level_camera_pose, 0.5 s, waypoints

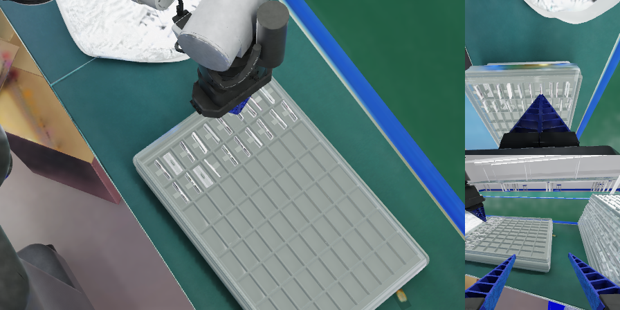R 54 944 -2, 64 30 71, 74 2 -68, 103. L 5 998 381, 0 100 0, 79 0 62, 2. Camera 1105, 0 96 30, 100 0 0
R513736249564530571574502432103 L501750345500600500579500562002

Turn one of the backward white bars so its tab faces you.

L501751345500600500579500562000
